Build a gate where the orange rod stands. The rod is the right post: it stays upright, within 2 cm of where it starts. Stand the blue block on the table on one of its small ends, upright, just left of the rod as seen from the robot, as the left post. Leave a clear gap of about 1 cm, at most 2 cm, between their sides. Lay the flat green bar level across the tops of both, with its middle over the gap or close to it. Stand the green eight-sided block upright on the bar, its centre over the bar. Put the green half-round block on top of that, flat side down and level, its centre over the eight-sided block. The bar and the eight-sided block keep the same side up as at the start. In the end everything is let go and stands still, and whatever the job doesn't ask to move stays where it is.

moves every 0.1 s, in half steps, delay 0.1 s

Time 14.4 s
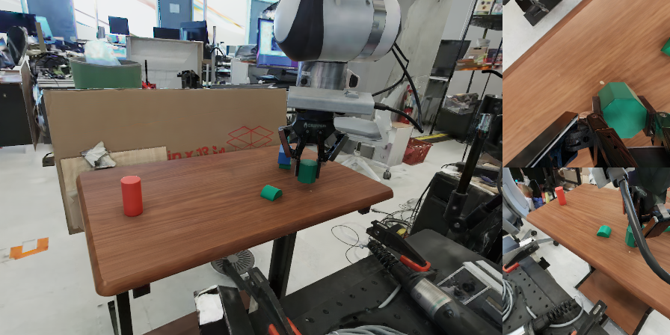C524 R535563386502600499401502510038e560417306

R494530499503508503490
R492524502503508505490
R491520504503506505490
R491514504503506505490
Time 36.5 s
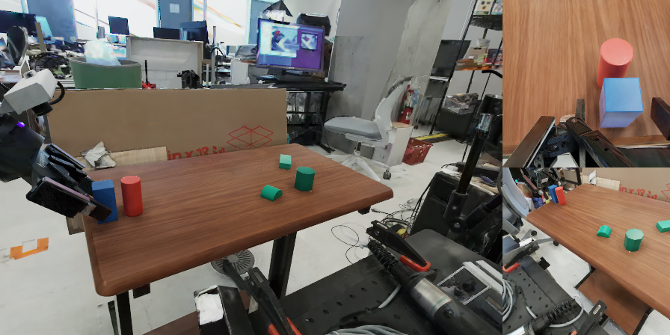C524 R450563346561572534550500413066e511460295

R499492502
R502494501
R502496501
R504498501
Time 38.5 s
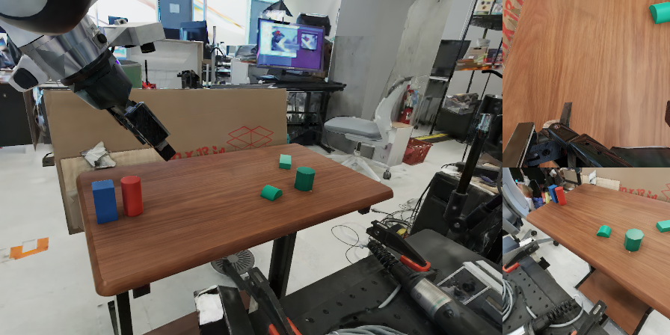C524 R468547366543582537566499425088e534430302

R567496537487480515500
R567496539487478515500
R571498545485474516500
R558498537489480513500
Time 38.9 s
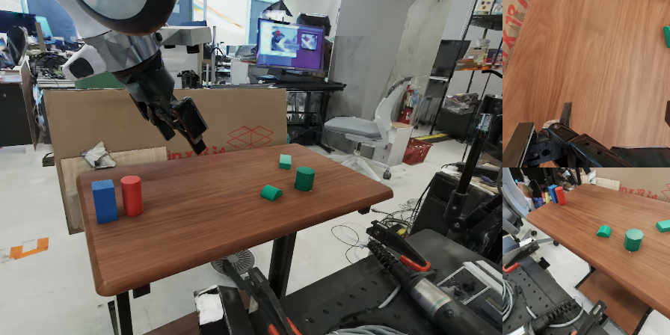C524 R477547374534587536574499433088e543424303

R561498539487480513500
R559498541485480514500
R565500548483478516500
R552500537485484514500
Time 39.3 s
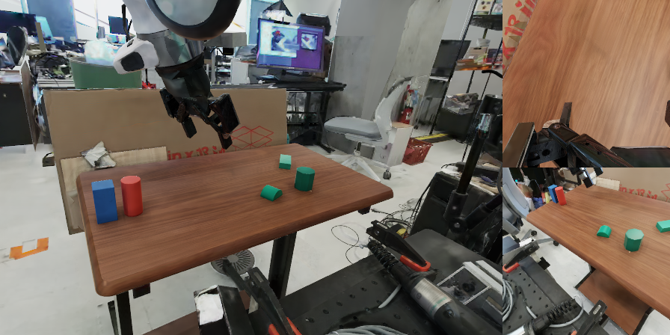C524 R487548382525591533582498442088e551420305

R555500538483484514500
R554502536481482515500
R558502544479480515500
R546500536483484514500
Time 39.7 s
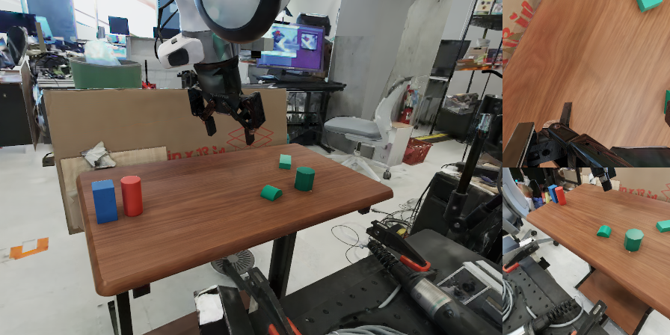C524 R496548390518594528587498452088e557419307

R549502540483484514500
R547506542481482515500
R553508549479480515500
R541510542483484514500
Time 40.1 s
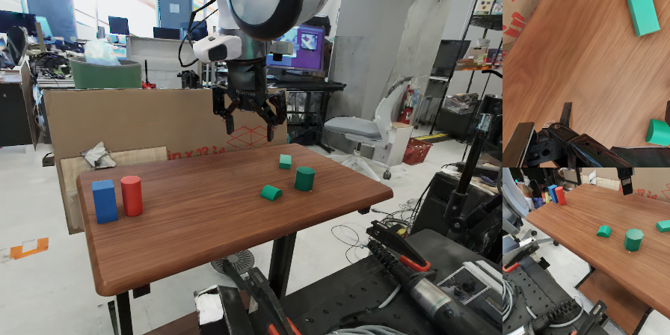C524 R506549396512597521592497461088e563419310

R541514550482484512500
R538522555481482513500
R540526564479480513500
R532524556482486511500
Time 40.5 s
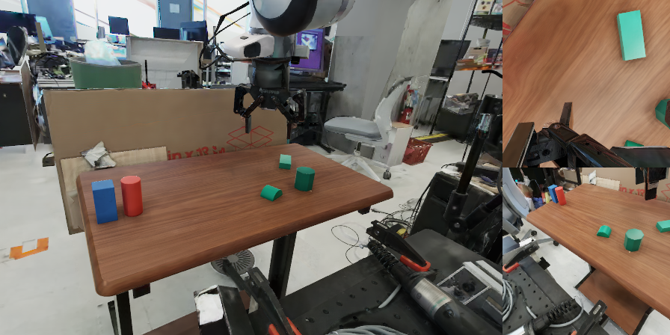C524 R516549403507599514596497472088e569420314

R530528556482488511500
R524530550482488511500
R520530547482490509500
R517528543483492508500
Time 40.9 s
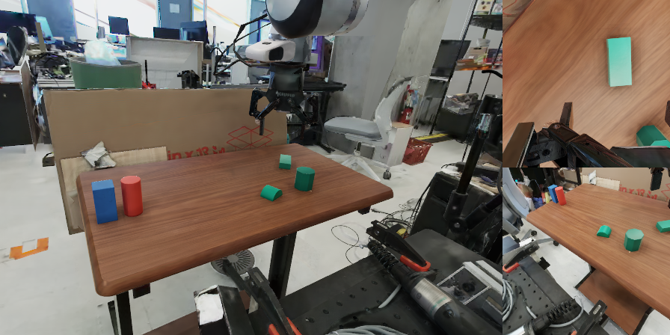C524 R523552409504600508598497481088e573424319

R511526538486494510500
R503520528488496509500
R499520523490500509500
R496520519492502508500
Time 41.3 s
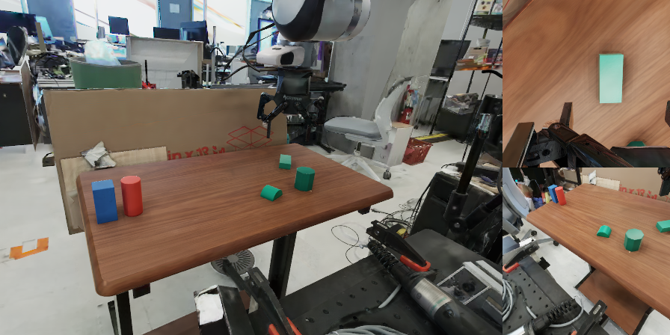C524 R527555414503600503599497486088e575427323

R496522517493502506500
R496524515493502506500
R498524517493504506500
R500524518493504506500
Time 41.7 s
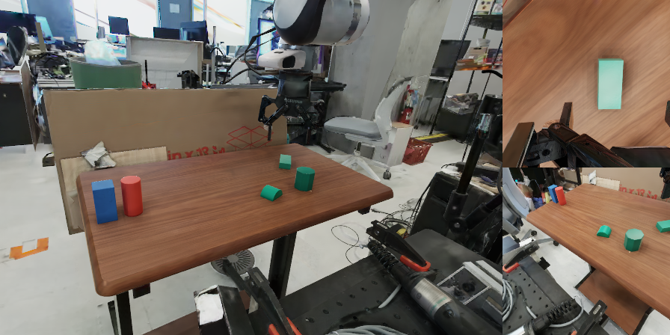C524 R528557415503600502599498487088e576429325

R500520516495504505500
R499516515495504505500
R497512513495504505500
R497510511497504505500
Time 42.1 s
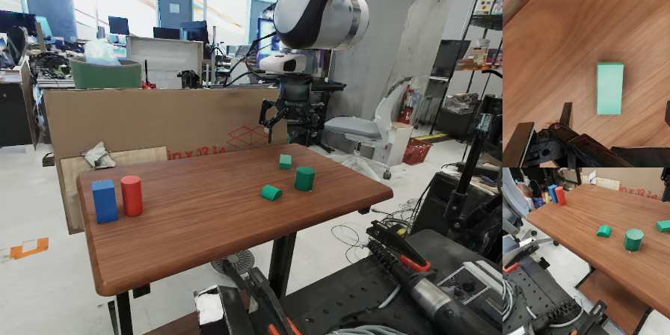C524 R528558415502600501599498487088e576431326

R497508511497504505500
R496510509497504505500
R496508509497504505500
R498508507
R499504504
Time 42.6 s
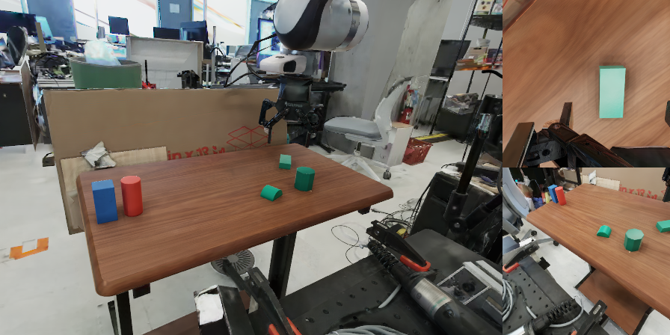C524 R528559417500600500599500486088e576432327

hold
hold
hold
hold
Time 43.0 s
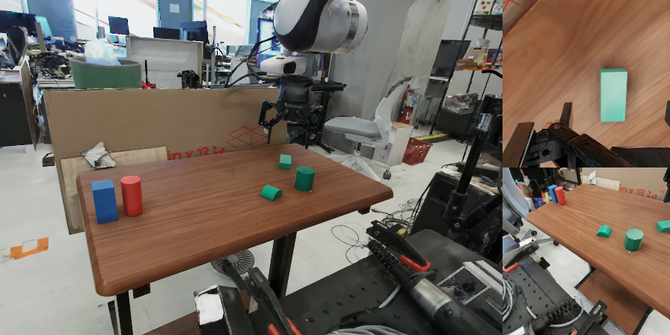C524 R528560417500600500599500485088e577433328

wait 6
R501516496
R501536496
R501552496
R502562500
R501550504
R500534510
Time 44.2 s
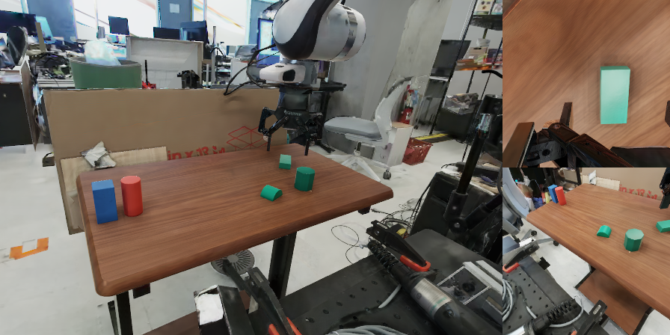C524 R528565415500600497599500485088e576435329

R499520513504498499460
R499510515506498499460
R500508516506498499460
R500508516506498499460
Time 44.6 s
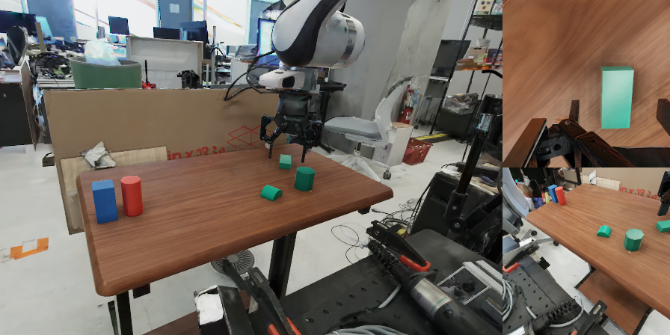C524 R528567415500600497599500485071e576436330

R501510514506498499460
R500510510504500499460
R499508506502500500460
R499504504500502500463
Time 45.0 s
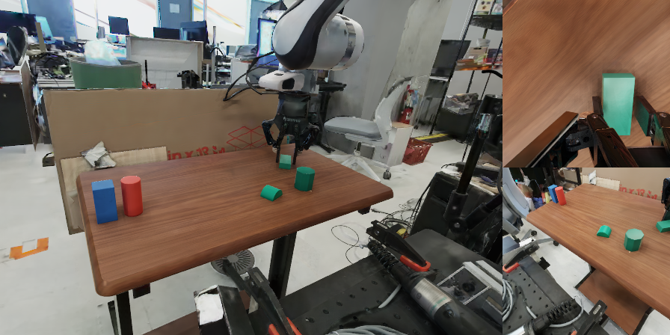C524 R528568416500600499599500487033e576437330

R499500502500502500472
R500500500500502500473
R500500498500502500473
hold
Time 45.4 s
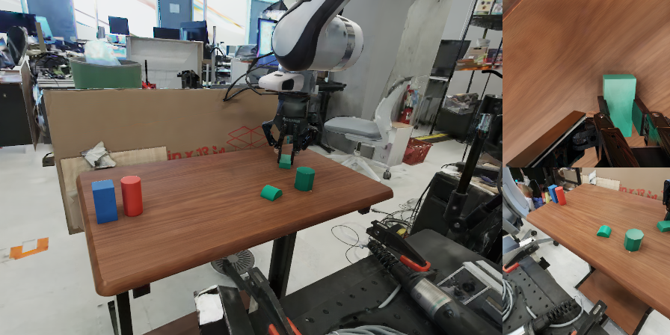C524 R528568417500600499599500487028e576437331

hold
hold
hold
R500482498
R500464498
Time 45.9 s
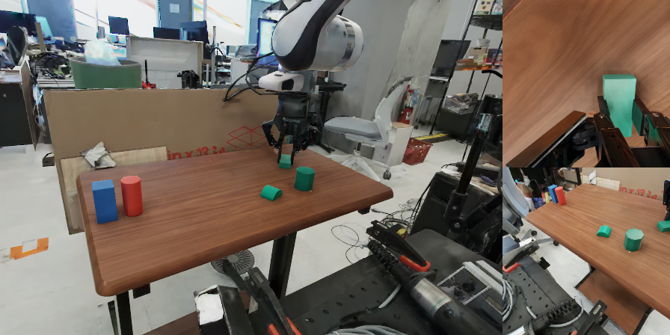C524 R528568417500600499599500486028e576437331

R500448498
R501432494
R502440489
R503452485
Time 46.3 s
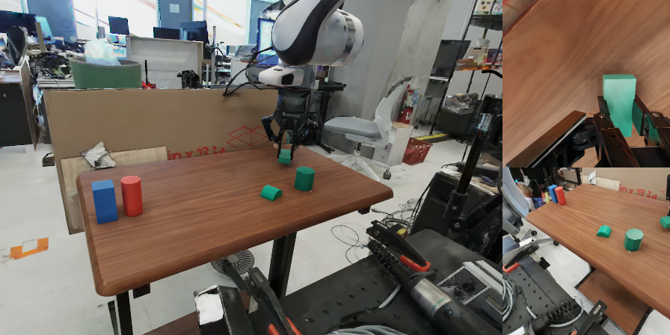C524 R527565419500600501599500486028e576436330

R504468481
R505480478494500501490
R505482478494500501490
R503484479494500501490
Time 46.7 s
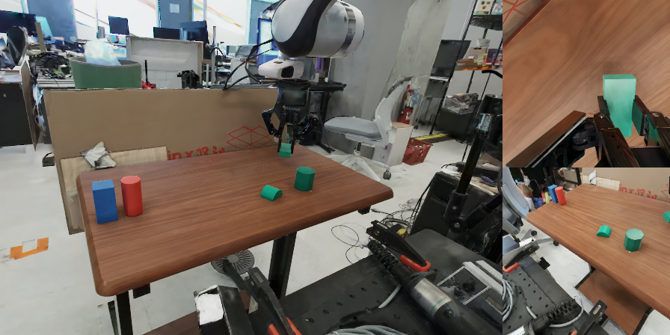C524 R527562419501600502599500486028e576434329

R504484481
R502486483
R503490489
R502494493
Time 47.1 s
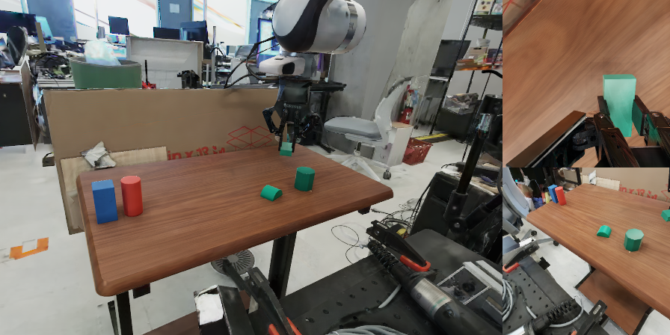C524 R528560417500600500599500485028e576433328

hold
hold
R499504502
R499504502
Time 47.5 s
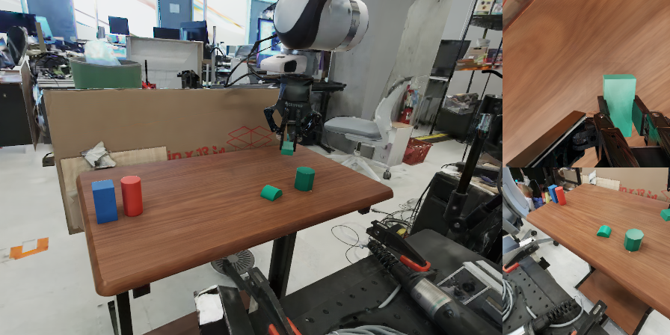C524 R528559416500600499599500486028e577432327

R499502504
R499502504
R499502504
R499502504
R497502505
R497502505
R491484498500502500490
R484464492500504500490
R465450474500512500490
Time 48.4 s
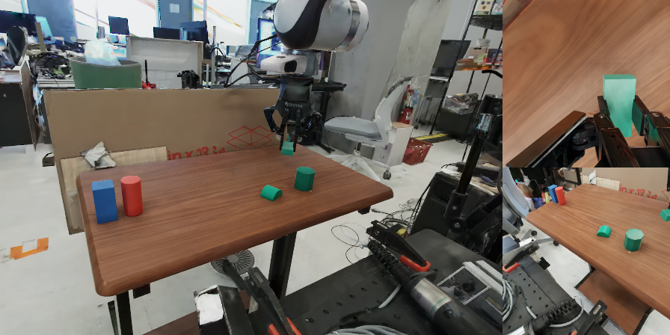C524 R528559416500600499599500486028e576431327

R452442456500520498490
R447442443499524496490
R442450430499528496490
R440458424501530494490
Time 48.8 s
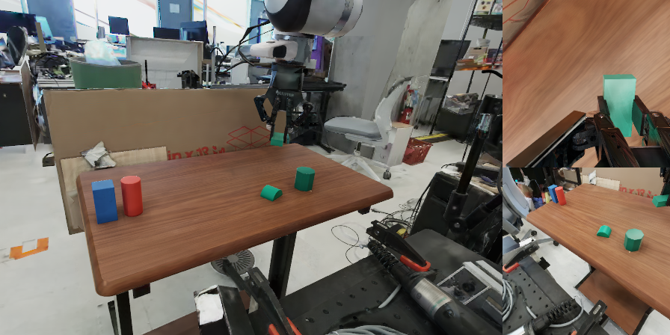C524 R520552412498600499598502480028e575428323

R440464422501532494490
R461474442501524494490
R461476442501526496490
R459478440501528496490
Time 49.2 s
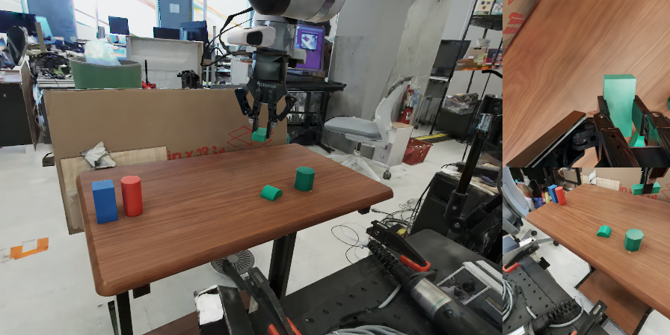C524 R510548403498600499595501469028e570424318

R449478434501530496490
R461480448501524496490
R456480445501524498490
R453480441501528498490
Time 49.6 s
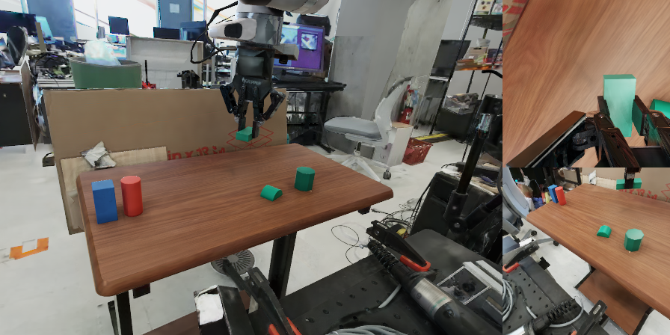C524 R502546395499600498591501459028e567421315

R445482435501530498490
R457484449503524497490
R454484447503526497490
R451484444503528497490
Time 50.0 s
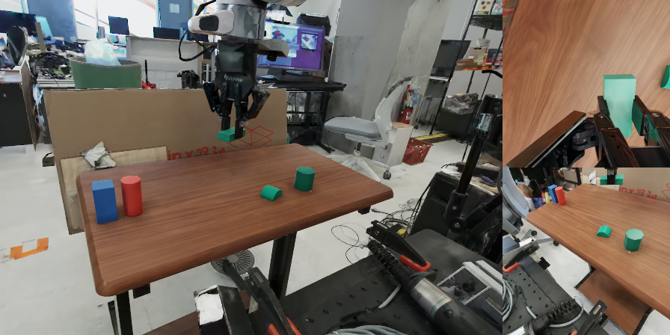C524 R494544387499600498587500450028e565420312

R442486438503530497490
R455488451503524497490
R453488450503526497490
R450488448503528497490
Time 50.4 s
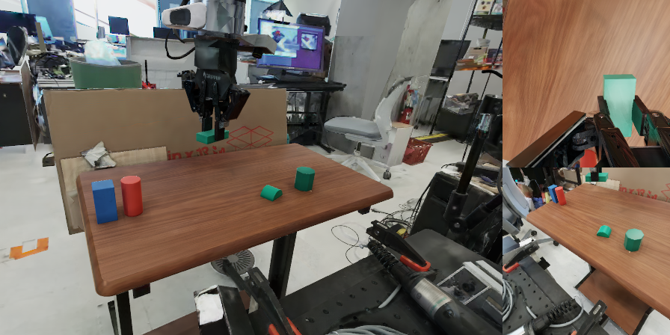C524 R485543379499600498581500441028e561419309

R443488442503530497490
R458490453503524497490
R455490451503524497490
R453492450503528497490
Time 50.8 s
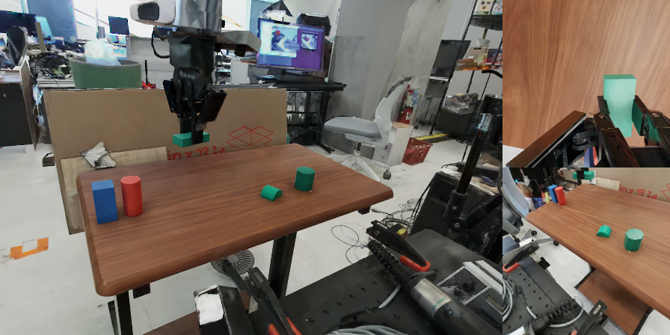C524 R477543371499600498574499433028e558418307

R443492442503532497490
R456492455503524497490
R452496454503524497490
R450498455503528497490
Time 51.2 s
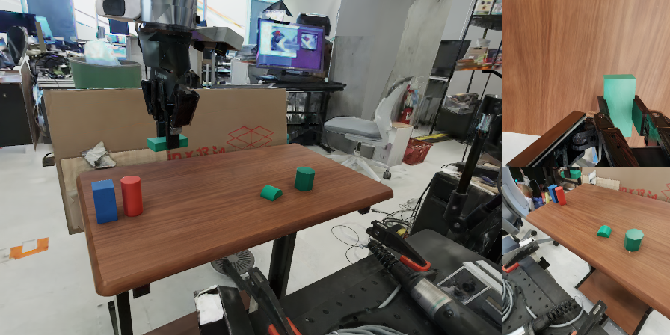C524 R469543363499600498567499426028e555418305

R441500451503532497490
R452500464503524497490
R449506467503522497490
R450512473503520497490
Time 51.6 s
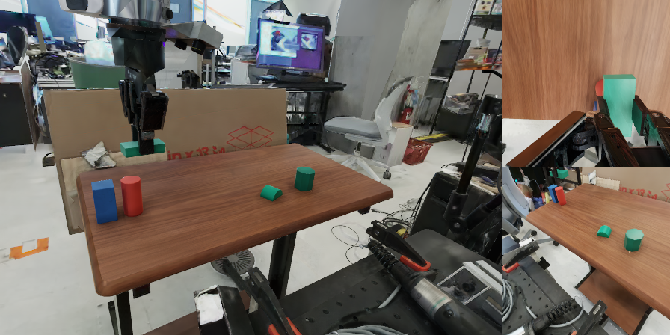C524 R461542354499600498559499419028e552419303

R451518475503520497490
R462516487503516497490
R470526497503512497490
R479532507503510497490
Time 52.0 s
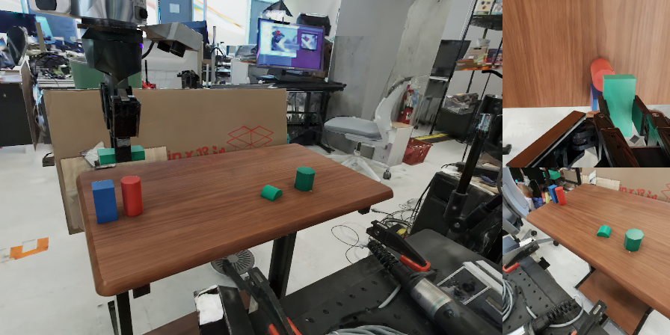C524 R456544348499600497553498416028e549420302

R482536511506508499490
R480536511506506499490
R481532513508506498490
R483528514508504498490
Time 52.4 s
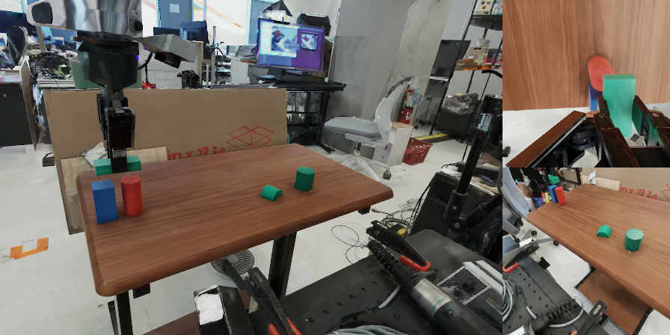C524 R455548347500600496552497415028e547421303

R484526518508504500490
R486526518508504500490
R486526520508504500490
R488520519508504498490
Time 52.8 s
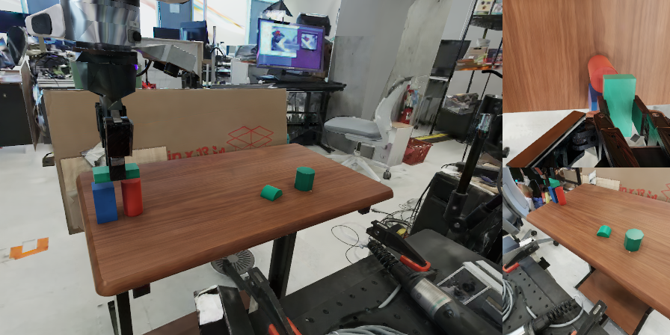C524 R454550346499600496552497415028e546423304

R488516517510504498490
R486510518510504498490
R486508518510504500490
R488508517508504500490
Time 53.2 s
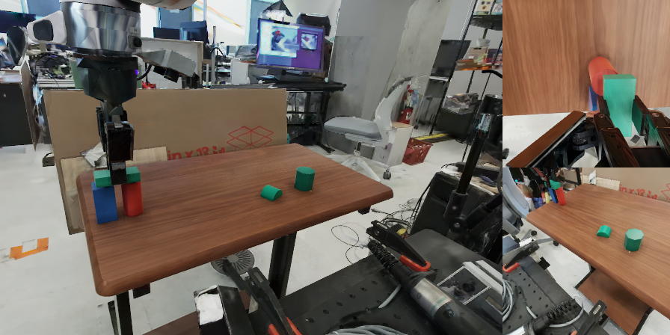C524 R454552347500600496552497414028e545423305

R488508517508504500490
R491508513506504499490
R492506508
R495504505
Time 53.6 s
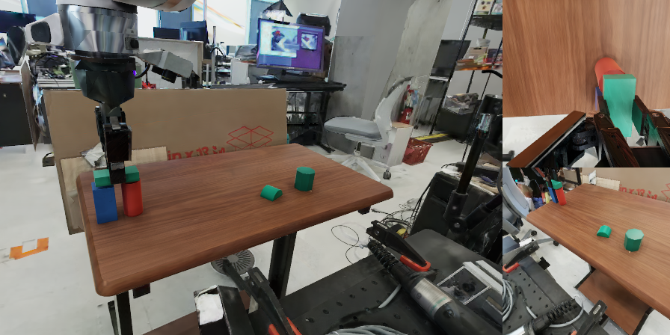C524 R453552348500600499551499414028e544424305

hold
hold
hold
hold
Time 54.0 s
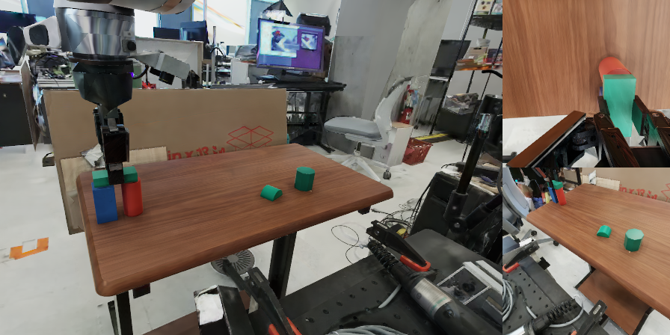C524 R453553349500600499550499413028e544425305

hold
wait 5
R501498498500500500537
R501498498500500500537
R501498498500500500537
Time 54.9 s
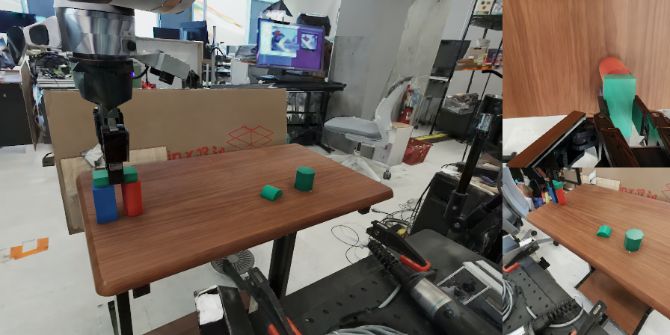C524 R453553349500600499550500413032e544425305

R501498498500500500528
R501498498500500500519
R501498498500500500510
hold
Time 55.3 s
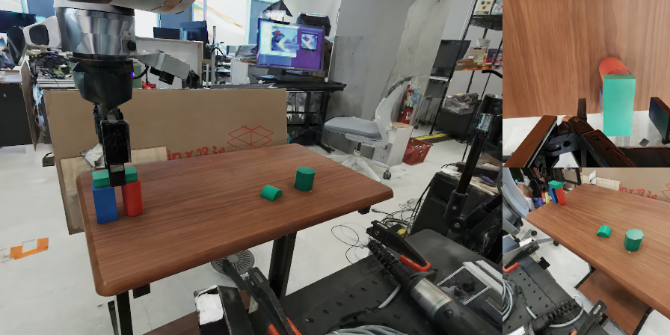C524 R453553349500600499550500413064e544425305

hold
hold
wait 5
R508482500500500500523
R513468503500500500523
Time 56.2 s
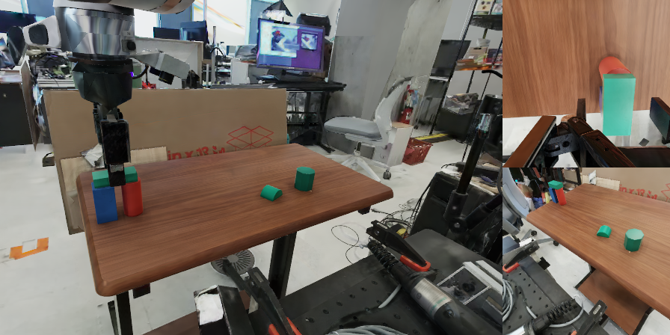C524 R452553349500600499550500413066e544424305

R541462515500498500521
R566462525500498498512
R576470527
R585478529496494499500
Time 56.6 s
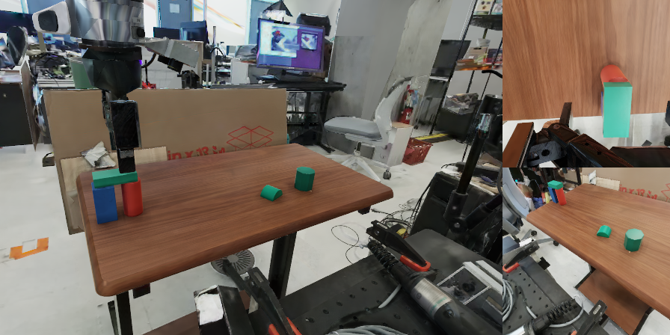C524 R457548352500600502549502413089e547421304

R589484526494492501500
R591486527494492501500
R564490517495494503500
R562492518497494505500
